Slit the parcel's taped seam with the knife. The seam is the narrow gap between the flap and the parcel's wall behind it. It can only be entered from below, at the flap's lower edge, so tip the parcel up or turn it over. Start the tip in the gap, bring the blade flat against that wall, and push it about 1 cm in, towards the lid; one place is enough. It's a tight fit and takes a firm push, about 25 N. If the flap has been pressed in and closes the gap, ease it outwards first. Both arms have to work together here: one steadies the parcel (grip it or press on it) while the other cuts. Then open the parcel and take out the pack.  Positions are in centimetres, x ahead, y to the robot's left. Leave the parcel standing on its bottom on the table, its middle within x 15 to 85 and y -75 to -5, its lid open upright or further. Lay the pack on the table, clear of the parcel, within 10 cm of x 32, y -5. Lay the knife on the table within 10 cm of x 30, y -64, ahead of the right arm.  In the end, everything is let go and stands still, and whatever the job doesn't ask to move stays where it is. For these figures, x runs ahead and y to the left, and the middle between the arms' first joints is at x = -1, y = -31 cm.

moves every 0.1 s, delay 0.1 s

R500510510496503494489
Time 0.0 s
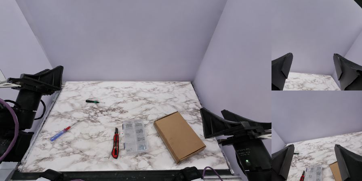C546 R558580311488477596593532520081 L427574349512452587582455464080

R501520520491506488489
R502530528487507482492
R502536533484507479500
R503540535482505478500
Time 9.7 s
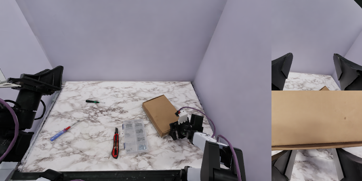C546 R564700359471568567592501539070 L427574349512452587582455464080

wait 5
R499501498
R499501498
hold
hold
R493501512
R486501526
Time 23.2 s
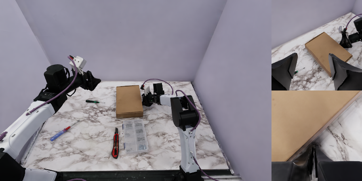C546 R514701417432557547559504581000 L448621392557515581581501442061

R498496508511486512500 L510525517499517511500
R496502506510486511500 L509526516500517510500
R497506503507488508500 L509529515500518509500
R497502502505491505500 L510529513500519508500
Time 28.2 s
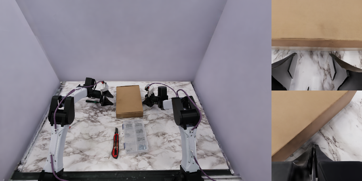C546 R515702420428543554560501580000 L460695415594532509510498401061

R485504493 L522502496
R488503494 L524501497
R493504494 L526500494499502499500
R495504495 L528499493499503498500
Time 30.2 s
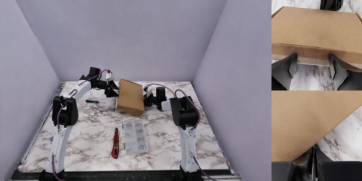C546 R513702420429541557562499578000 L471674420594533511513496401061

R494503493497497500500 L553469484499504496500
R494503493497497500500 L557472485500504495500
R494503493497497500500 L555477484501505495500
R494503493497497500500 L559476483503506495500
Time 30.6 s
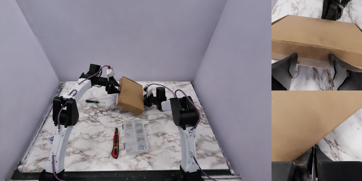C546 R513702420429541557562499578000 L473668421594530513516493401061

R494503493497497500500 L562477481503507495500
R494503493497497500500 L563479479503508496500
R494503493497497500500 L560484477502508497500
R500500500500500500500 L500500500500500500500
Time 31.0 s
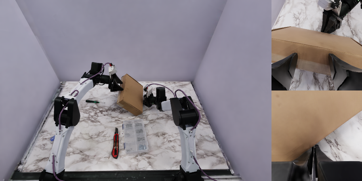C546 R513702420429542557562499578000 L479663422596525513514496401061

R500500500 L500500500500500500500
L499503500
L503503498
R502500501 L503502499
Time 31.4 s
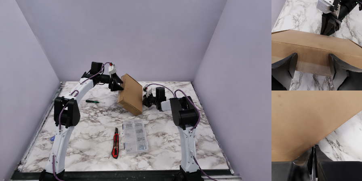C546 R512702419428542556561499579000 L479662422596525512514496401061

R503500501 L504502499
R503500501 L504502499
R503500501 L507506497
R503500501 L510509494500498500500
R510500501 L515509494499497501500
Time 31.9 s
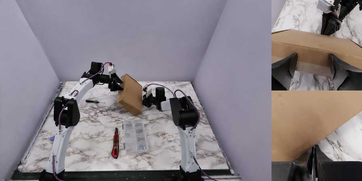C546 R512702419428542556561499579000 L479662422596524512513496401061

R516500500 L521509494497496501500
R523499500 L530506494496495502500
R528499499 L538504493496494502500
R533499501 L545503493496493502500
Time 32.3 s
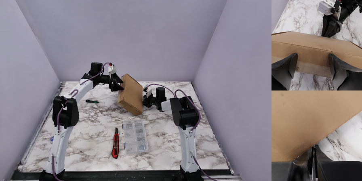C546 R513702418428541555561500579000 L481661422597522514515497401061

R536498502 L548504493496492502500
R545492499501509498500 L546508495495491502500
R551485494501516497500 L541513496494490503500
R551482495502518497500 L531517497492490503500
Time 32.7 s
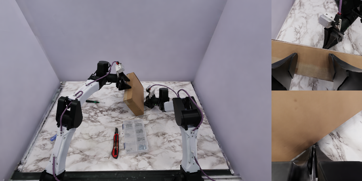C546 R518702414427542554560504580000 L495656421596519518518501402060

R542472496505523496540 L526519498491490503500
R531461497508525495540 L525520500492490503500
R525456499510524495540 L521520501493491502500
R521449499513524496540 L523519502494491501500
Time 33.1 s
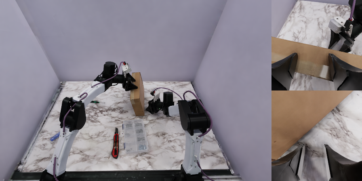C546 R525701405436548560571506571039 L503656419596520521522500402060

R520446499516525497539 L523518504495491501500
R522453498515524498525 L519517506496491501500
R524452496516526499500 L517516507497491501500
R524450495518527500500 L515515508497491500500
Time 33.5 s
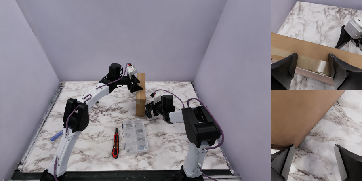C546 R525694396447549570580502560079 L510657418595520524524499403060

R524454497517525500500 L512516508496492500500
R525452496519527501500 L514516507496492500500
R526451496520529502500 L515516506496492500500
R524452491521531504500 L511516506496493501500
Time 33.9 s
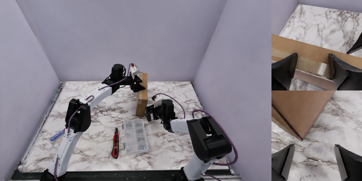C546 R527688385461545580589498545079 L515656419595518526527501404060

R520449492523532505500 L507517506495493501500
R510444503525533505500 L502518506494494501500
R502442509526534506500 L499518506494494501500
R492444515524531506500 L499518506494494501500
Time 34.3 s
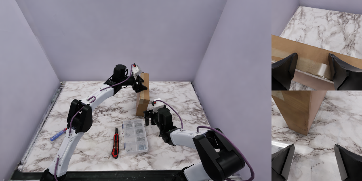C546 R525682378473537589595494531079 L517656419595517527528502404060

R490447518522529506500 L499518506494494502500
R491451522520527507500 L499518505495495502500
R499454524518524507500 L499518504495496502500
R501457520517522508500 L499517503496497502500
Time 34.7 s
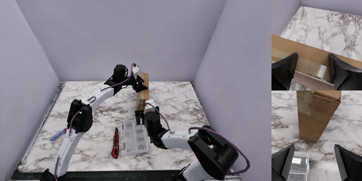C546 R515676377485526595598491518079 L517656419594517530530500405060

R502460516515520508500 L498517502496498502500
R498462514514517508500 L497517501496499503500
R498464514513515508500 L497516500496499503500
R502466514512515508500 L497516500495499503500
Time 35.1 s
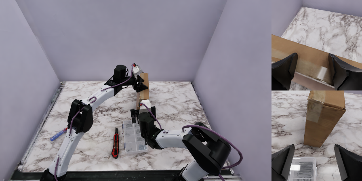C546 R510673376493520598599490509079 L518656420594516531531501405060

R503468515511515508500 L497515500496499503500
R503469514511514508500 L497514500496499503500
R502470514511513508500 L498515500496500503500
R502471513510512508500 L498514499496500502500
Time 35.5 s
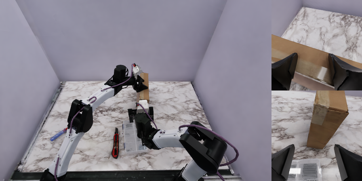C546 R508671376496518598599491506079 L518656420594516531531501405060

R503472513510512508500 L498514499496500502500
R505472514509511508500 L498514499496500503500
R508473514509511508500 L498514499496500503500
R509474515508511507500 L498514498496500503500
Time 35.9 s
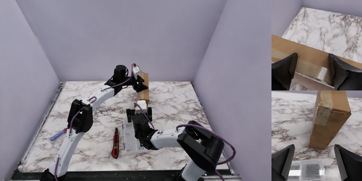C546 R506670376498516599600491504079 L518656420594516531531501405060

R509474515508510507500 L499514498496500503500
R508475514508510507500 L498514498496500503500
R508478512507509507500 L498514499496500503500
R509486509505507505500 L498514499496500503500
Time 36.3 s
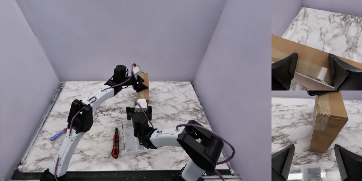C546 R506666378502511599600495499079 L518656420594516531531501405060

R508493506503505502500 L498514499496500503500
R505498503 L498514498496500503500
R503500502 L498514498496500503500
L498514498496500503500
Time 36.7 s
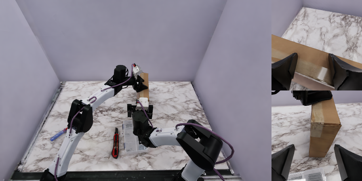C546 R508664379506508599600498494079 L518656420594516531532501405060

L498514498496500503500
L498514499496500503500
L498514498496500503500
L498514498496500503500
L498514498496500503500
L498514498496500503500
L498514498496500503500
R510500510500499505500 L498514498496500503500
R521500520500499511500 L498514498496500503500
R526500524501499514500 L498514498496500503500
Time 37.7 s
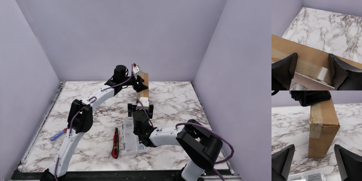C546 R511664382507509599600500493079 L518656420594516531532501405060

R516500526501498513500 L498514498496500503500
R501501525501495510500 L498514498496500503500
R495501527501496507500 L498514497495501502500
R496501530501497505500 L499514495495502502500
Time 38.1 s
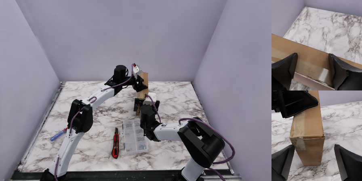C546 R515664390505509599600508495079 L517656422592516535535502406060

R501502527500499504500 L500513493495503502500
R505501519500501503500 L503513490495505502500
R508502516500503503500 L504513489496505503500
R510503515500504502500 L505512489496505503500
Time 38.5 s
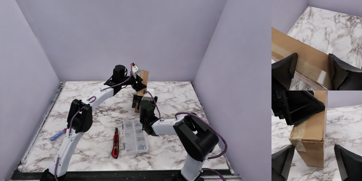C546 R512664396500509600600510499079 L515656423592516537537501407060

R511503516500504502500 L505512488496505503500
R512504516500505502500 L506512488496506503500
R513504516500505501500 L506512488496506503500
R514504516500506501500 L506512488496506503500
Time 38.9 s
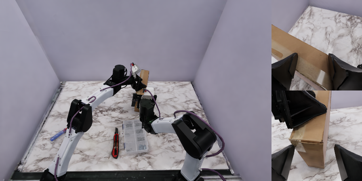C546 R511664399498509600599510501079 L515656423592516537537500407060

R515504516499506501500 L507512488497506502500
R516504512499506501500 L507511488497505502500
R516504509499506501500 L507512488497505502500
R516505507499507501460 L507512489497505502500
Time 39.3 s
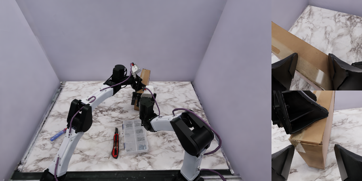C546 R510664401498508600599511501079 L515656423592516536537500407060

R517505506499507501460 L507512489497505502500
R519505506499508500460 L506512490497505502500
R519507504499508499460 L503512492496504502500
R518507504499508499460 L503512492496503502500
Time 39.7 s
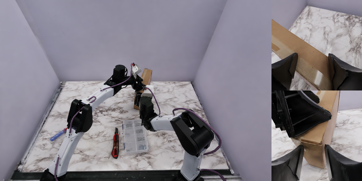C546 R511663402497508600599512502032 L516656422592516535536500407060

R514507503498507499476 L503512492497503502500
R509506501498504500500 L503512492497503502500
R508506501499504500500 L503511493497503502500
R507506501499504499500 L503511493496503502500
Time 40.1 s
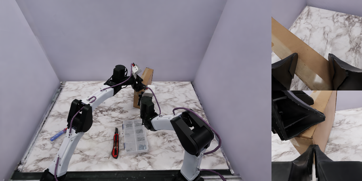C546 R513664403500508600599512499000 L516657422592516535535500406060

R507505501499503499500 L503512493496503502500
R507505501499503499500 L503511493496503502500
R507505501499503500500 L503511493496503502500
R506505500499503500500 L503511493496503502500
R506505500499503500500 L503511493496503502500
R506505500499503500500 L503511493496503502500
R506504500499503500500 L503511493496503502500
R506504500499503500500 L503511493496503502500
R506504500 L503511493496503502500
R506504500 L503511493496503502500
R506504500 L503511493496503502500
R506504500 L503511493496503502500
R506504500 L503511493496503502500
R503504486 L500500489496503502500
R499504471 L497490485496503502500
R497504460 L494482482496503502500
R488498467500503499540 L482476478496499503500
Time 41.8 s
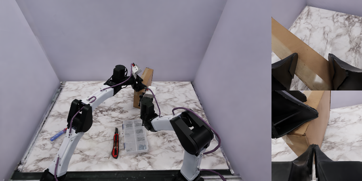C546 R516667401507510599599509492000 L516657422592517534535500406060

R475485480502504499540 L470470477496496503500
R473483492503506499540 L463464479496493502500
R473484499502508497540 L457461483498490501500
R473493500500509495539 L454457486501487499500
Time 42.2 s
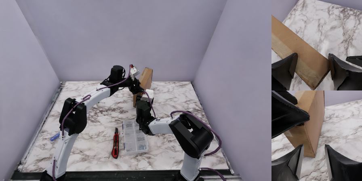C546 R513664397518508598598509482055 L510657412591526533535496406060

R474498499497509493525 L451455489502485498500
R474498498497509493500 L449453490504483498500
R474495499498509493500 L453451487505484497500
R474495498498508493500 L458450484506484497500
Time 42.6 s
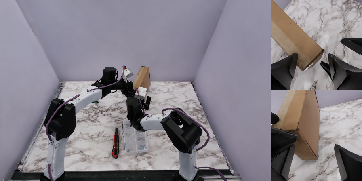C546 R508665399532509595595502468079 L495657407584533543547493412060

R478495496499504495500 L464448478507485496500
R483493495 L471443471510487495500
R485494494499497499500 L477438469512489493500
R484496493499495499500 L489429484517492491500
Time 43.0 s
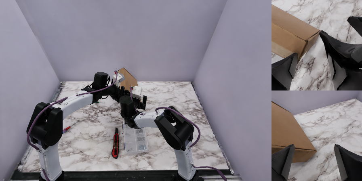C546 R507665399540508591591498460079 L482664398575545549560487421060

R481495495500493500500 L501415501523496488500
R482496494500493500500 L504404518528496486500
R483497495500493500500 L502403523529495486500
R487497497500495500500 L502403524530495486500
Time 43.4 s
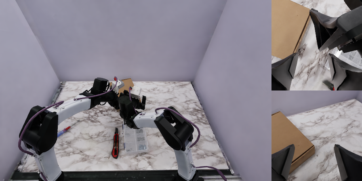C546 R505664398539508592592497461079 L481669390572552545561483423059

R494497499500496500500 L502403524530496486500
R498497501 L503404523530496486500
R500497501 L505411522528498486500
R501497500 L507425520525499488500
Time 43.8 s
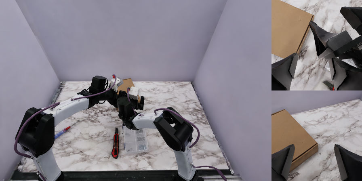C546 R503664398536508593593497464079 L480662390572548550562485423060

R501498500 L498441508522495491500
L488453497519491493500
R499502498 L481463488517488494500
R500503498 L476480479512486496500
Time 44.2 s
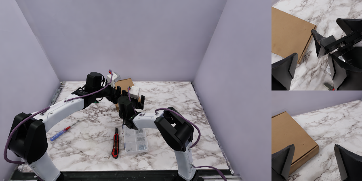C546 R503663398536508593593498464079 L478649389571539558566492425060

R501501498 L474504475505485499500
R501500498 L477521475501486501500
R502500499 L477526474499485501500
R502500499 L475524475500484501500
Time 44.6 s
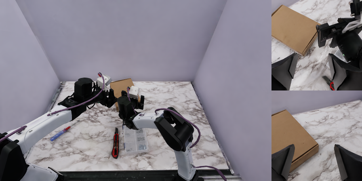C546 R503664398535508593594497465079 L468646378561535571577496436060

R502500499 L475522476501484500500
L474523476501484500500
L473526478501485500500
L475528480501486501500
